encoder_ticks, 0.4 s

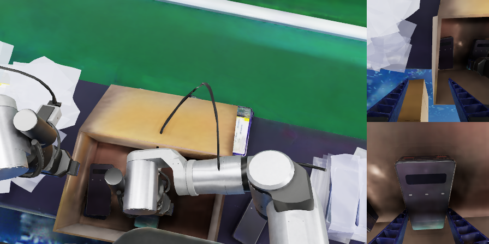R joints -74 -8 92 -90 -73 71 10, 123 72 33, -18 0 -98, 2 -100 0, 65. L joints -19 90 -16 -144 89 89 28, 180 282 227, -7 0 -100, 2 -100 0, 76. Camera 191 -9 1042, 18 4 -98, 21 -98 0
1201,1962,3098,1027,1213,2860,2166,65,1831,3073,1870,410,3062,3061,2366,76

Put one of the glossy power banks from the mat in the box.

1224,1971,3098,1051,1229,2860,2147,54,1831,3073,1870,410,3062,3061,2366,76
